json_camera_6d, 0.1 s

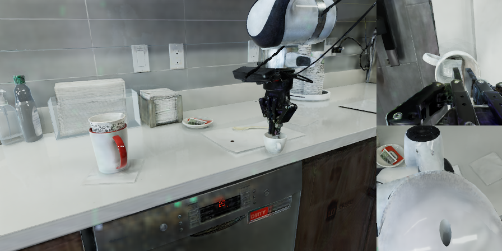R 239 14 659, 4 96 28, -29 -26 92, 12. Camera 286, -4 -95 -30
{"arm": {"position": [0.239, 0.014, 0.659], "rotation": [-0.958, 0.112, -0.265, -0.285, -0.256, 0.924], "gripper": 0.012}}

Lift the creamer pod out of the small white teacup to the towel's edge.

{"arm": {"position": [0.239, 0.016, 0.661], "rotation": [-0.950, 0.136, -0.283, -0.310, -0.272, 0.911], "gripper": 0.012}}
